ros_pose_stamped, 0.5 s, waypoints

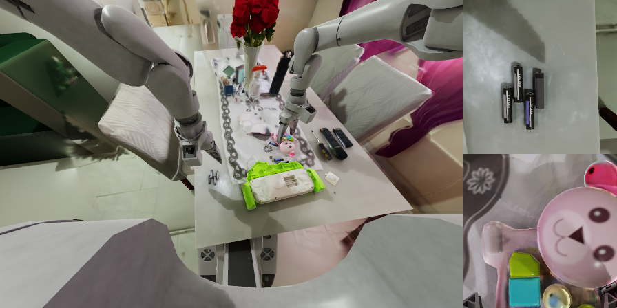R 489 -267 36, -14 -10 -99, -52 85 -1, 85. L 297 134 122, 0 1 -100, -8 100 1, 118. Base. Head 0 58. Camera 47 24 588, 52 0 -85, -1 -100 -1
right_pose: {position: {x: 0.4889, y: -0.2671, z: 0.0360}, orientation: {x: 0.271, y: -0.959, z: 0.029, w: 0.080}}
right_gripper: {position: 0.0848}
left_pose: {position: {x: 0.2967, y: 0.1344, z: 0.1217}, orientation: {x: -0.041, y: 0.999, z: 0.003, w: 0.002}}
left_gripper: {position: 0.1180}
base: {forward: 0.0000, left: 0.0000, turn_left: 0.000}
head: {pan: 0.000, tilt: 1.007}

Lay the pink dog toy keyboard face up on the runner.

right_pose: {position: {x: 0.4900, y: -0.2664, z: 0.0344}, orientation: {x: 0.270, y: -0.959, z: 0.029, w: 0.079}}
right_gripper: {position: 0.0795}
left_pose: {position: {x: 0.2967, y: 0.1344, z: 0.1219}, orientation: {x: -0.041, y: 0.999, z: 0.003, w: 0.002}}
left_gripper: {position: 0.1200}
